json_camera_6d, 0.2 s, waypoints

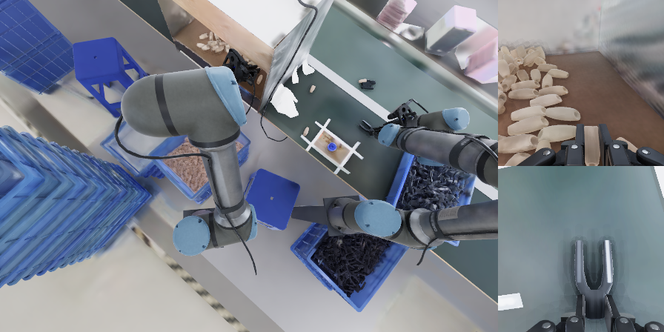R 598 -165 924, -27 -6 96, 76 -62 17, 22. L 32 -431 857, 71 -44 55, 60 79 -14, 17. Camera 854, 5 -21 -98
{"right": {"position": [0.598, -0.165, 0.924], "rotation": [-0.590, -0.779, -0.210, 0.762, -0.624, 0.175], "gripper": 0.022}, "left": {"position": [0.032, -0.431, 0.857], "rotation": [0.372, -0.432, -0.821, 0.602, 0.786, -0.141], "gripper": 0.017}}

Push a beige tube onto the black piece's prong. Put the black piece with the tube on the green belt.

{"right": {"position": [0.599, -0.170, 0.903], "rotation": [-0.591, -0.779, -0.210, 0.761, -0.625, 0.174], "gripper": 0.000}, "left": {"position": [0.010, -0.417, 0.837], "rotation": [0.336, -0.410, -0.848, 0.602, 0.786, -0.142], "gripper": 0.000}}
